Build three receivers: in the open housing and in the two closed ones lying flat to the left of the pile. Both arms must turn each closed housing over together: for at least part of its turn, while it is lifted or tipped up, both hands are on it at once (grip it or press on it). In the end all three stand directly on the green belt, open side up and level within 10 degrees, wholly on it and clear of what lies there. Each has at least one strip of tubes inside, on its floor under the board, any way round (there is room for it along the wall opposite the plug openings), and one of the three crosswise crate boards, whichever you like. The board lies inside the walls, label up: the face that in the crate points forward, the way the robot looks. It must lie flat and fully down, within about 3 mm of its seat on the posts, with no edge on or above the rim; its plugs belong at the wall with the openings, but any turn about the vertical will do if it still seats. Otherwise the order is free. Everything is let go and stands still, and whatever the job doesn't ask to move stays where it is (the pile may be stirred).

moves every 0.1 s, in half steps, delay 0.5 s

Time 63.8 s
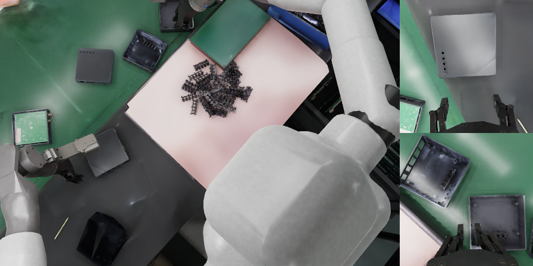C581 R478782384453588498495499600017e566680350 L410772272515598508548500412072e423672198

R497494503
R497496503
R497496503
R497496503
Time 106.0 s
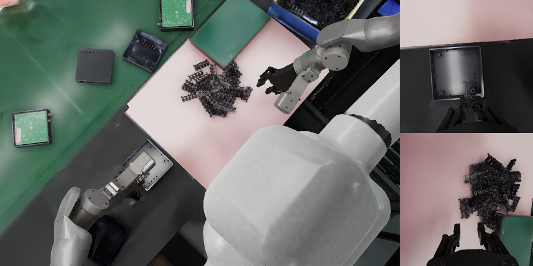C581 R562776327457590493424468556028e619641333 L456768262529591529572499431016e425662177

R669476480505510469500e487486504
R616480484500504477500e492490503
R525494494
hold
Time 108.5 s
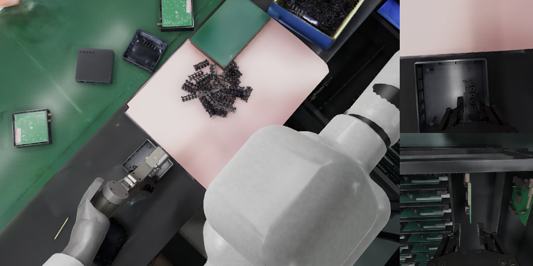C581 R631823321500600501430499572028e618677332 L462785267527592530573500431023e423672190

R501540501 L497440497
R500528500 L494446500
R500512500500500500472 L487446496
R500504500500500500472 L484438488
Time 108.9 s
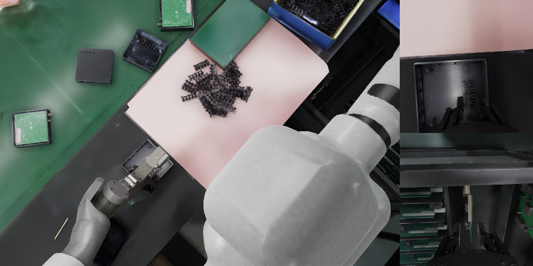C581 R631837321499600501430499572028e615691327 L463784266527592529573500431023e423670189

R499502499500502500484 L484450493
R499502499500502500487 L490478499501516501500
R497502497500500500487 L494494500500534503500
R497502497500500500487 L489498503500538506500
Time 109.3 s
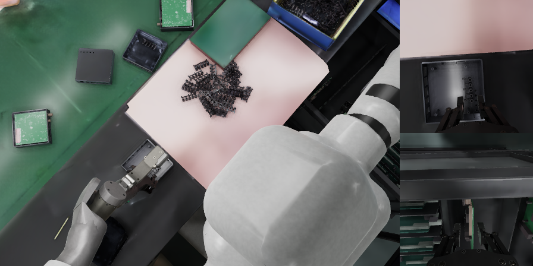C581 R631841322499600501430499572017e614696324 L462775265528592529572500431023e423667186

L487496504500538506500e495492526
R499470499 L485496504500534503500
R499440499 L485496507500528503500
R499436504 L486498506501524504500
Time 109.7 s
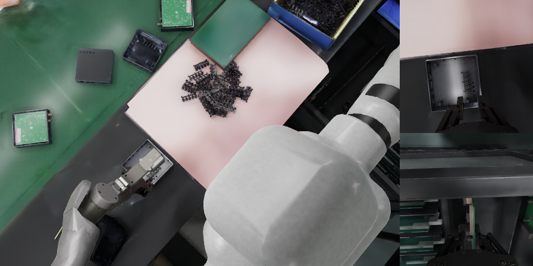C581 R631841322499600501431499572014e614696324 L460769264531592526564500423023e423662183

R497436500 L487498504500526503500
R496432499 L485498504499528504500
R499436501 L483498506500524506500
R497436500 L483498506500524503500
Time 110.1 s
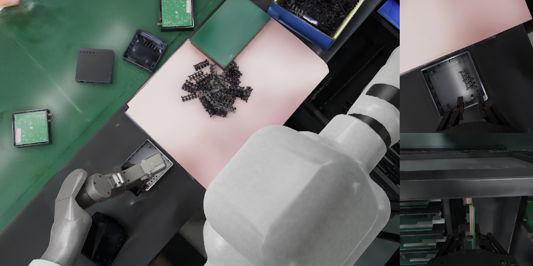C581 R631834321500600501431499572014e616689327 L458768265534593517541502409023e422660189

R497434500 L483498506500526503500
R500440500 L483496506500522503500
R500464500 L489498503500512503500
R500486500 L483498503500520503500
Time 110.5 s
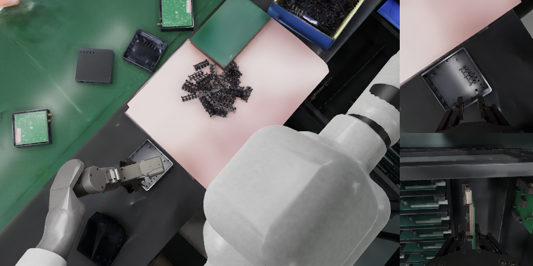C581 R631821321500600501431499572014e618676332 L456768265534593510522503403023e422659194

L479496505499534504500
L475496509500538506500
L475496509500538506500e502504527
L476498507500538506500e500504525
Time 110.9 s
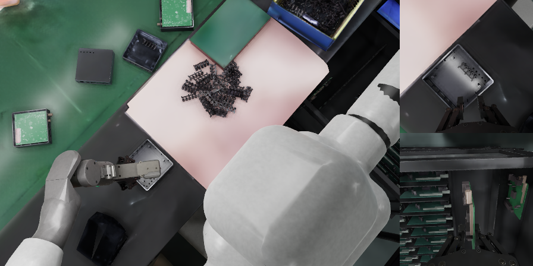C581 R631812321500600501431499572014e619667334 L453768266534594506510503401023e422658198

L482498510501534504500
L487498504500522503500
L487496504500520503500
L486496503500524503500
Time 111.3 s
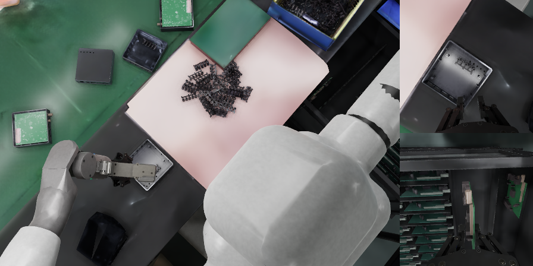C581 R631811321499600501431499572014e619666334 L449767267531595496480503402023e422657204

L487498504499524504500
L486498503499530504500
L486498503499536504500
L489498503500522503500
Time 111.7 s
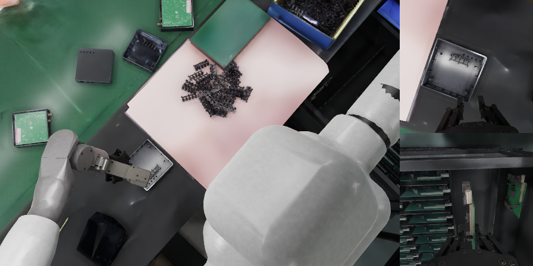C581 R631811321499600501431499572014e619666334 L447767268529595492464503407023e422657208

L493498502500522503500
L493498502500534506500
L497498503500522503500
hold
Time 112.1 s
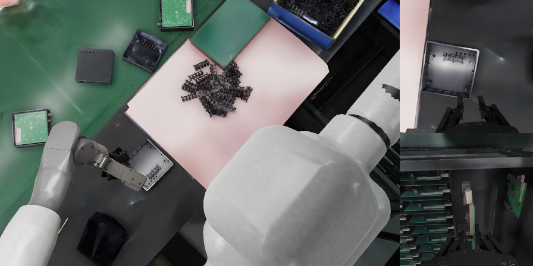C581 R631811321499600501431499572014e619666334 L444767268524596485444501417023e423657212

hold
hold
hold
R490472499497498506490
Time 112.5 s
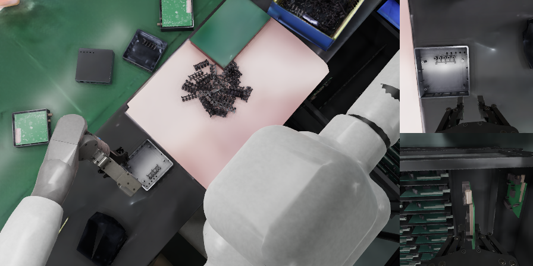C581 R631811321499600501431499572014e619665334 L443767269519596482431500428023e423656215

R483442497493496513490
R486434500492496514490
R484434499492496514490
R480432497492494514490
R482434496492494514490
R479436496492496517490
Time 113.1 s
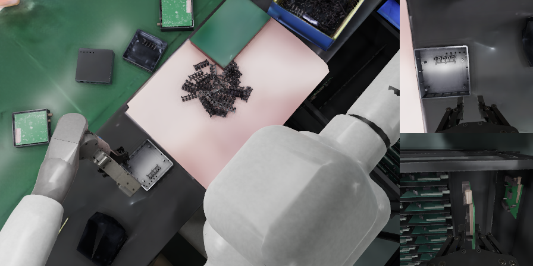C581 R629806321495600498430497571014e619661335 L443767269519596482431500428023e423656215

R476434496490496519490
R476438496492494517490
R469440498492494520490
R462440496490494521490
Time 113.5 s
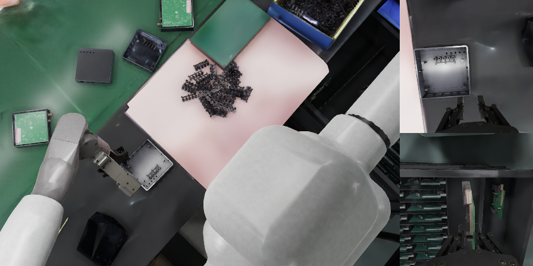C581 R624792321484598492427493568014e618649335 L443767269519596482431500428023e423656215

R463446498490494521490
R453450499493496524490
R449452501495496526490
R449456501493496524490
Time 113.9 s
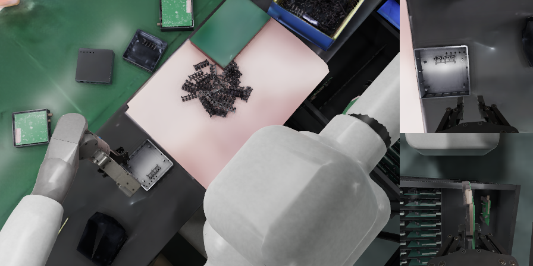C581 R617777319468593484426486565014e617639335 L443767269519596482431500428023e423656215

R443464501495496523490 L510520490
R436468502496496524490 L521540478
R435470501496496524490 L528548468
R434476502498496523490 L522550477
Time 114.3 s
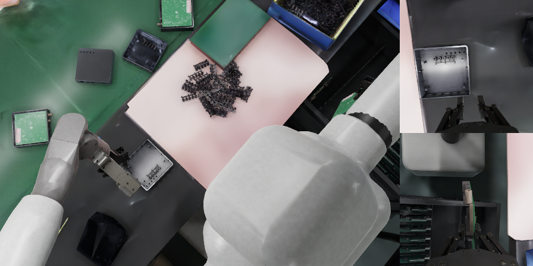C581 R609768319455587478426478564014e616634334 L443767269519596482431500428023e423657215

R428478503500498523490 L517554483
R429480501500498520490 L514554486
R429484501499500518490 L511542491
R427486504500500520490 L506530497e503528500
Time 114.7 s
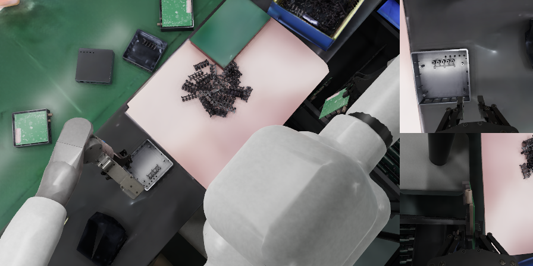C581 R597761318442577473429468563014e616633333 L446772266519597482431500427023e423659215

R427486504502500518490 L503524500e503526497
R427488507502500516490 L503514500500500500477
R425490508503500514490 L501504499500500500477
R428492508504500513490 L501500501501500501488
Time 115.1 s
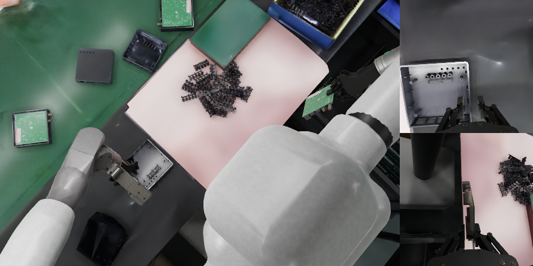C581 R584757319432568472433459562014e617633333 L448782263519596482431500427023e423665215

R428492508504502513490
R425492511504502513490
R428492511506500511490
R428494514507502510490
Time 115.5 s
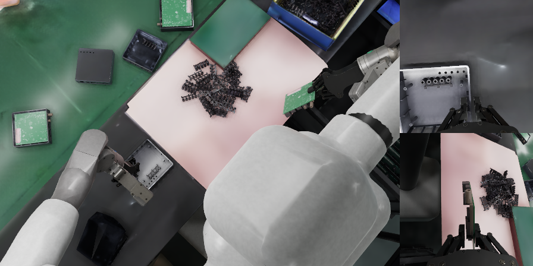C581 R569755320425561474438450561014e617635333 L448785263519596482431500427002e424668215

R427494515506502508490
R430494515506502508490
R430494518507502507490 L500472500
R428496519507502507490 L500444500
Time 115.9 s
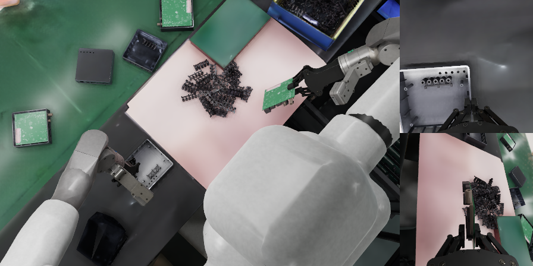C581 R554754323420555478444442559014e618638333 L448785263519597482431500427002e424668215

R428494519507502507490 L499432504
R430498521509502506490 L499460504
R427498524510504504490 L500486503
R430498524507504504490
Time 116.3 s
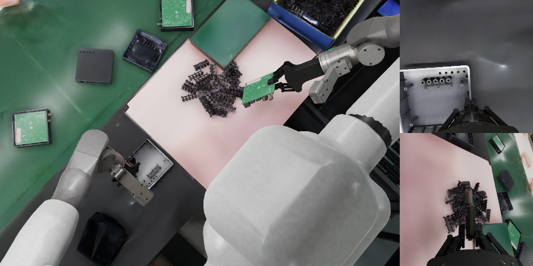C581 R542754326418553482447438558014e619642333 L449783262518597481431499427002e423667214

R432498524509502503490
R431500528511504503490
R431500528510504501490
R433502526510504501490
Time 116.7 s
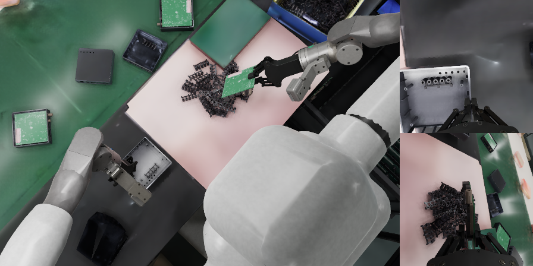C581 R528754331416552487450433555014e619647334 L448775263518597482431499427002e423662212

R430502532511504500490
R434504531510504498490
R434504534511504500490
R434510534513504498490
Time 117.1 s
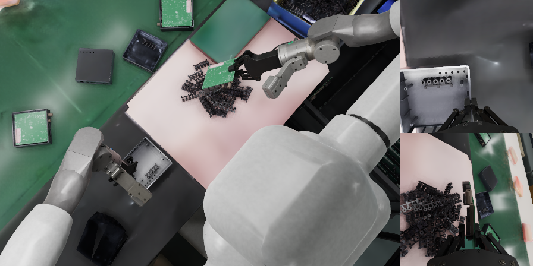C581 R514755337415553494452429551014e618656336 L448775263518597482431500427002e423662212

R435510532511504497490
R435510532511506497490
R434512534514506497490
R437512531513504496490
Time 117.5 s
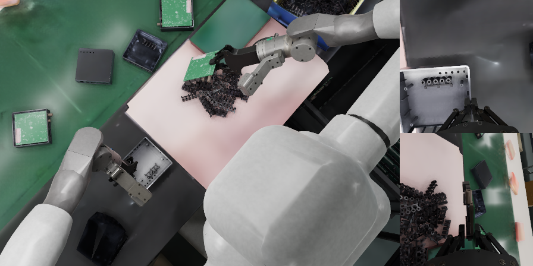C581 R501757344417555501452426546014e615665338 L448775263518597482431500427002e423662212

R437514531511506494490
R434518534514506494490
R437518528513506496490
R438520526513506493490
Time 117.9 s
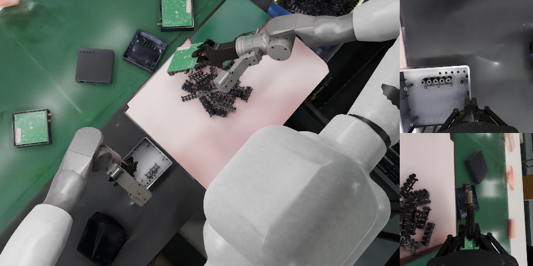C581 R489761351419558510450423541014e608676340 L448775263518597482431500427002e423662212

R437524525514506491490
R440520522513506493490
R463512512507504496490
R469508509506504497490
